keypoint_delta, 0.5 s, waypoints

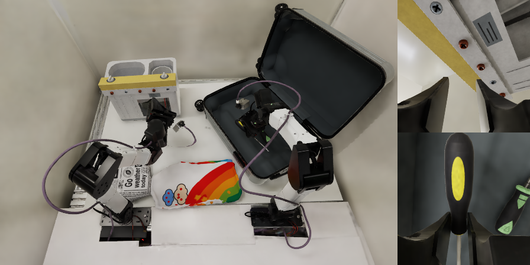R 208 836 513, -30 90 32, 75 2 66, 19. L -209 715 593, -5 2 100, -49 87 -4, 33. Camera 949, -2 85 53, 100 2 0

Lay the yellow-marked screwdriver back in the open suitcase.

R496554507521500524494499496 L502501500503496500498503499
